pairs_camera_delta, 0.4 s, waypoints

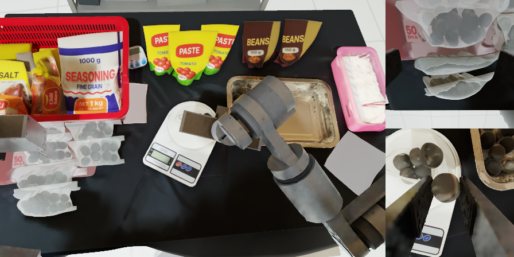R 54 4 724, -2 0 100, 97 23 2, 24. L -383 57 641, -7 33 94, 99 -5 10, 94. Camera 784, 8 -34 -94

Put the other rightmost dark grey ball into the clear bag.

R: position x=-44 y=+7 z=-7 rotation rx=+0.8 ry=+0.6 rz=+1.9 grip=-1 | L: position x=+0 y=+0 z=+0 rotation rx=+0.1 ry=+0.0 rz=+0.0
